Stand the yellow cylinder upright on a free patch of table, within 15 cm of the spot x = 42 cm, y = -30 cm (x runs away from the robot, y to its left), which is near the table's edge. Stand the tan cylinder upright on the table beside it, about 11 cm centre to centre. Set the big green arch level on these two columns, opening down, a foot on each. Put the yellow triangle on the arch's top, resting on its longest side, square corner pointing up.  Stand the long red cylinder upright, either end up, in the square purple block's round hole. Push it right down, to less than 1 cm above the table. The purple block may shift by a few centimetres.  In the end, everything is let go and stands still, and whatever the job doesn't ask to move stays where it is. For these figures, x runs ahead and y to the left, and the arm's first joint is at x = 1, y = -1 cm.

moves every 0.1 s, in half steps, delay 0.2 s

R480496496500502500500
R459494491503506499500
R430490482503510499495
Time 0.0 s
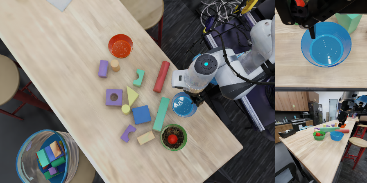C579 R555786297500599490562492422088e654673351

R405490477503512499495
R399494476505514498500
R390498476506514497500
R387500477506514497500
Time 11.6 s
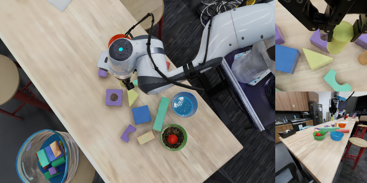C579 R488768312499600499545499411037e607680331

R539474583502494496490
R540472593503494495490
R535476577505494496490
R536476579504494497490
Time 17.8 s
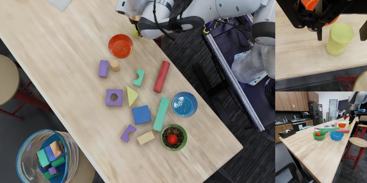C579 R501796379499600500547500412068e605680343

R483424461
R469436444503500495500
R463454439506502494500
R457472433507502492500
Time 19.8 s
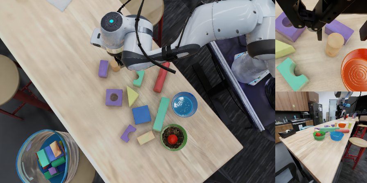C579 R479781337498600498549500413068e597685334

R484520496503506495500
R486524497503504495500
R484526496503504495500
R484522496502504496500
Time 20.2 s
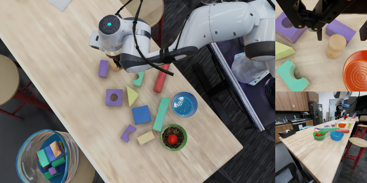C579 R478783336499600499549500413068e596686333

R484518496504504497500
R483512498
R483510498
R482510499
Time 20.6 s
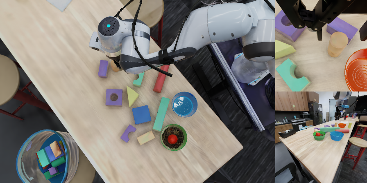C579 R478785336500600499549499413068e595686333

R482510499
R484508500
R487508502
R492504502
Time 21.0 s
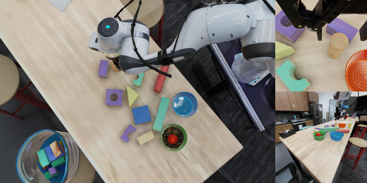C579 R477785335500600499548499412068e594687332

R498500504
R503496504
R506494506
R509496505
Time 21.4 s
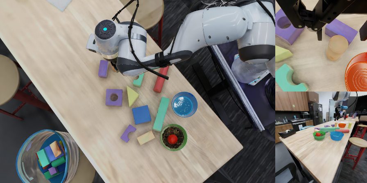C579 R475786335499600500547500412068e592689332

R507496504
R508498502
R506498501
R504498500
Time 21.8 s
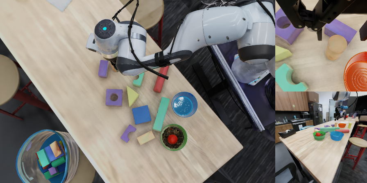C579 R475786335500600500547500412068e592689332

R504498500
R504498502
R504512502
R504528500
R504528500
R503538499
R498542499
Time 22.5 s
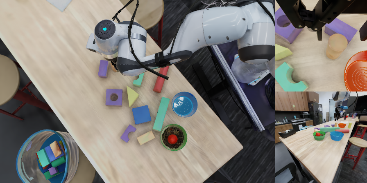C579 R476787336501600500547500412068e592689332

R494544499
R492542498
R492534498
R490532497
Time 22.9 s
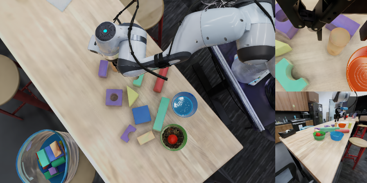C579 R477791336502600501547500412068e591689331

R491530495
R491532495
R491530495
R491524495
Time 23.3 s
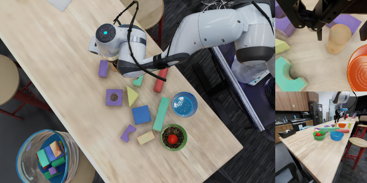C579 R477793336502600501547500412068e590690331

R491520495
R491516495
R492516493497500505500
R492516493
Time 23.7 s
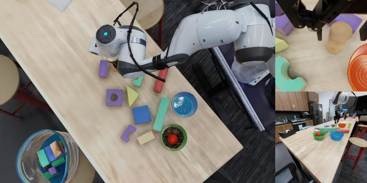C579 R477795336502600502547500412068e590690331

R494516494
R497512494
R498506495
R497502496496500500460
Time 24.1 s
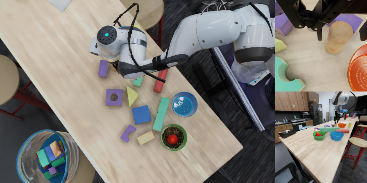C579 R476797336501600502547501412068e590691331

R498498499497500501460
R499498502498500499460
R499498502498498499460
R500498500498498499460
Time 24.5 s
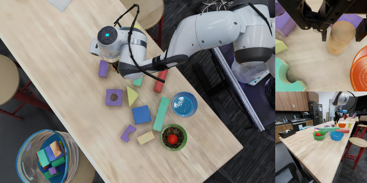C579 R476797335500600501546500411049e589691331

R500498500500500500463
R500498500500500500463
R500498500500500500463
hold
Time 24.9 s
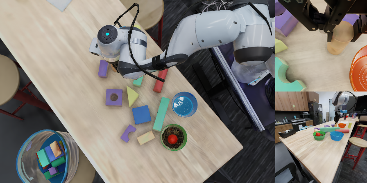C579 R476797336500600500547500412037e589691331

R500482500
R500466500
R500444500
R504426500
R508416502
R510412503
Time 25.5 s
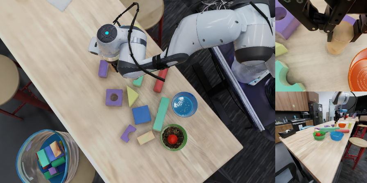C579 R475795335499600500547500412037e590690331

R510412510
R512412516505502496490
R511416550505502496490
R511420584506502497490
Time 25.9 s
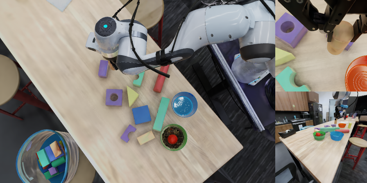C579 R475782334498600497547498412037e593688333

R512440607507500495490
R513458617507500495490
R513474612507500495490
R512486577507500495490
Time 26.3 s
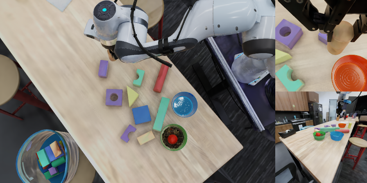C579 R475771344498600497547498412037e595686335

R511490575505498496490
R509490578505498496490
R509490592505498496490
R507492575505500496490
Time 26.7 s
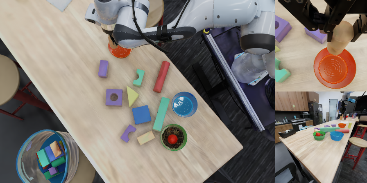C579 R476769357498600498547499412037e595686339

R506496576505500496490
R502500579
R501502590
R500502571
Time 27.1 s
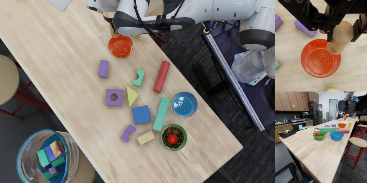C579 R477768368498600499547500412037e595686341

R499514572
R499526572
R497536580
R497556576
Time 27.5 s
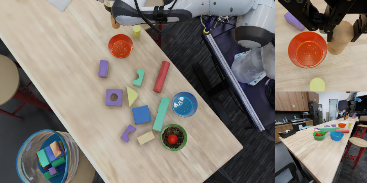C579 R478769380499600500547500412037e593687344

R493572567
R490582556
R489586537
R492580523
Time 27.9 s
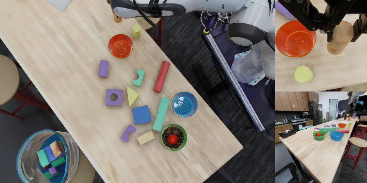C579 R479776390500600499547499412037e590690347

R495568513
R498550508
R499538506
R500532504
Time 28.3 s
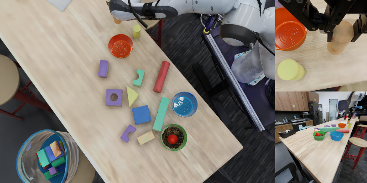C579 R478788393501600500547499412037e586694348

R499528502
R499522502
R499522502
R499522502
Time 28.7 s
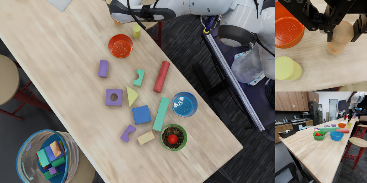C579 R478792394501600500547499412037e585695348

R500520500
R500520500
R500522500
R500518500
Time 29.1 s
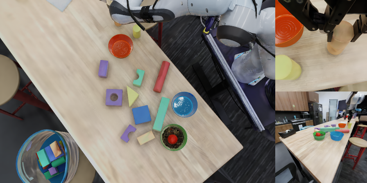C579 R478795394501600500547499412037e584695348

R499514502
R499510502
R499508502
R499506502
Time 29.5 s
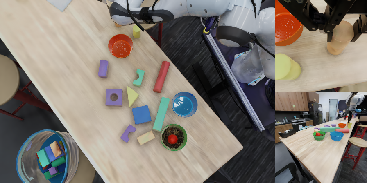C579 R478796394501600500547499412037e584696348

R499506502
R500506500
R500504500
hold
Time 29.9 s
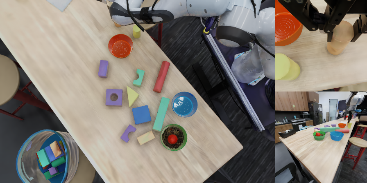C579 R478797394500600500547500412037e584696348

hold
hold
hold
R501498498500500500531
R500498500500500500531
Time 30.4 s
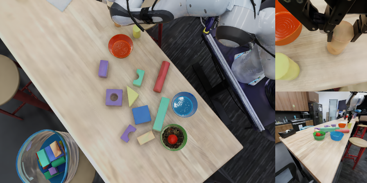C579 R478797394500600500547500412037e584696348

R502498501500500500531
R502498501500500500523
R502498501500500500514
hold
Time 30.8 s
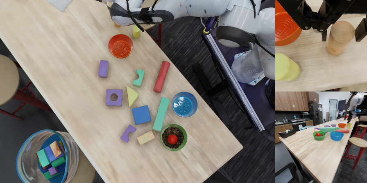C579 R477797394500600500547500412054e584696348

R502480501
R502462501
R508434486500496500500
R514410471501490498500
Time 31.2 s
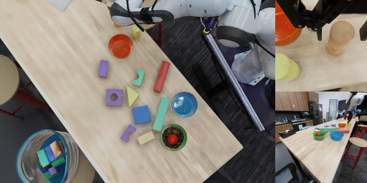C579 R477797394500600500547500412068e584696348

R530418446499486497500
R542434427500482496500
R556454419501480494500
R554476439504486493500
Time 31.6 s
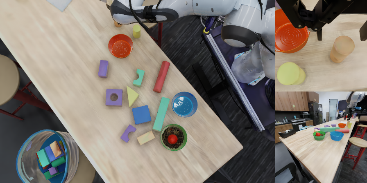C579 R477787389497600499551500414068e588692346

R557484438504486493500
R559488434503486495500
R560488424505484496500
R548488442504488497500
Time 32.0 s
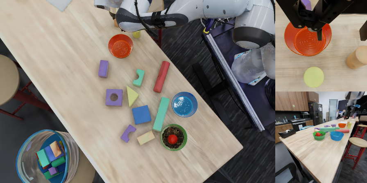C579 R481784378499600498557499418068e594687343

R546488437504488500500
R548488433504488500500
R553488424505486498500
R545488440505490498500
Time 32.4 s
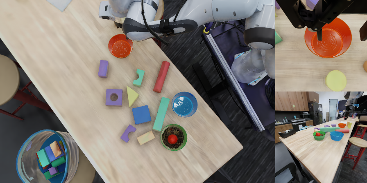C579 R486783369500600498563498422068e599683341

R546488438504490500500
R546488437506490501500
R551488428506488501500
R543488444506492501500
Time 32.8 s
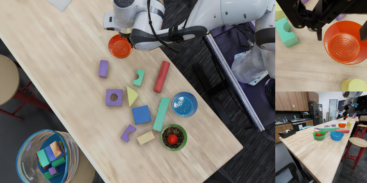C579 R492783357501600497569498427068e605680340

R543488439506492501500
R544488437506490501500
R549488429506488501500
R539488446506492501500
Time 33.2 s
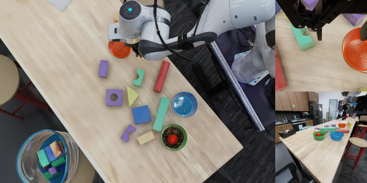C579 R497782346501600497573498432068e610678339

R541488443506492501500
R542488441506490501500
R546488429508488502500
R538490448508492502500
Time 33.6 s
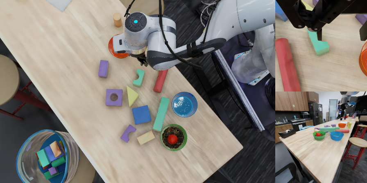C579 R501781336501600497577497436068e614676338

R538488443508492502500
R541488443505490503500
R545488431505488503500
R535490449507492504500
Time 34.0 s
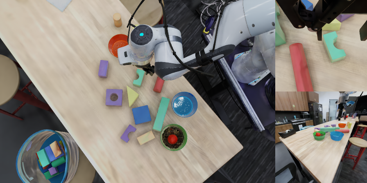C579 R506781324501600497581497442068e619675337

R537488445507492504500
R539488442508490502500
R542488432508488502500
R533490449508492502500
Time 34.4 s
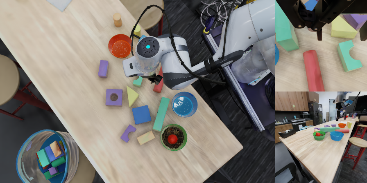C579 R511780314501600497585497447068e622674336

R535490449508492502500
R537488445507490504500
R541488434507488504500
R534488450507492504500
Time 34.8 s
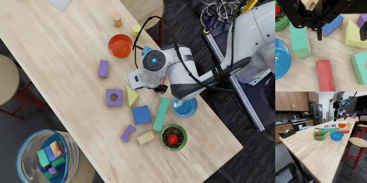C579 R516780303502600497588497453068e624673336

R533492448507492504500
R534494446507490504500
R536496440507488504500
R530496450507492504500
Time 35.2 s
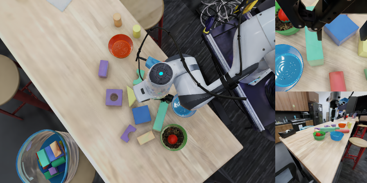C579 R521779293502600497591497459068e626673335

R526502457507492504500
R520506468507492504500
R517508473507494504500
R514510475507494504500
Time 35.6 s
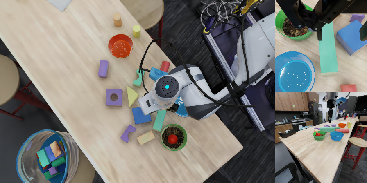C579 R525780284502600498593497464068e627673334

R509510480507496504500
R505508487507498504500
R501510494507498504500
R496514498507498504500
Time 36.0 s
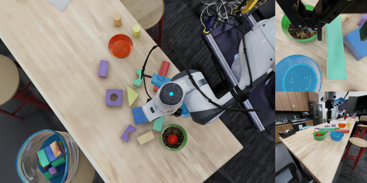C579 R528781279502600498595498469068e627673333

R496520500507498504500
R496522500507498504500
R496522500505498503500
R495516502505498503500
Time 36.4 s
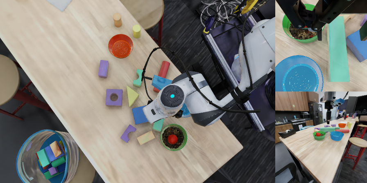C579 R529783277502600498595498470068e627673332

R495508502505498503500
R496504503505498503500
R496502503505498503500
R496502503505498503500
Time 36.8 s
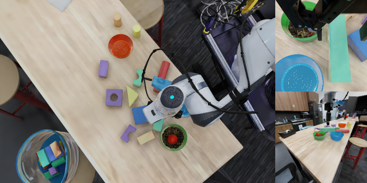C579 R529785277502600498595498470068e626673332

R496502503505498503500
R496502503505500503500
R496502503
R496500503
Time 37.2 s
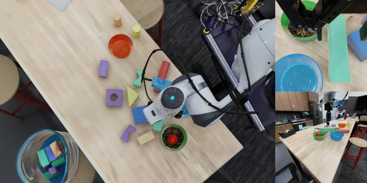C579 R529785277501600499596498471068e626673332

hold
hold
hold
R497516501
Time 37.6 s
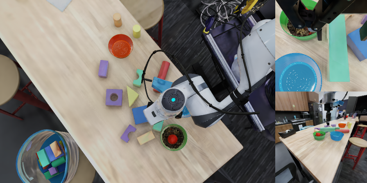C579 R529785277500600500596500471068e626673332

R498534499
R498534499
R501538498
R502536501
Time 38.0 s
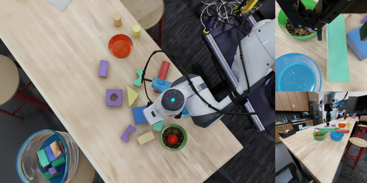C579 R528787277500600500595500470068e625674331

R502532501
R502528501
R502520501
R502516501
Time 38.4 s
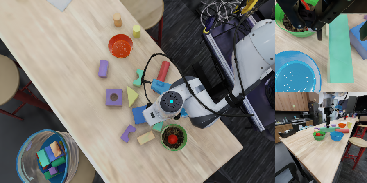C579 R528792277500600500595500470068e622674330

R502516501
R504518502
R504518502
R504514502
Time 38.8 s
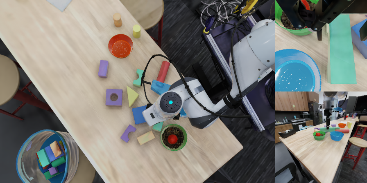C579 R528795277500600500595500470068e621675329

R502508501
R501504503
hold
hold
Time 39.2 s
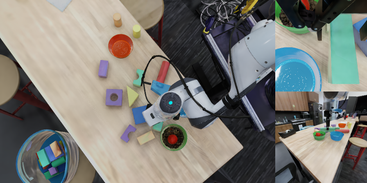C579 R528797277500600500595500470068e620675329

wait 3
R502500501500498500460
R502500501500498500460
R502500501500498500460
R502500501500500500460
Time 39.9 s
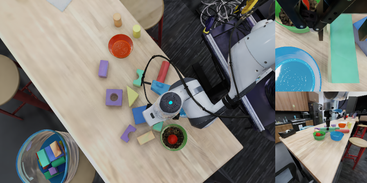C579 R528797277500600501595500470064e620675328

R500500500500500500460
R501500498500500500465
R500500500500500500465
R501500498500500500465
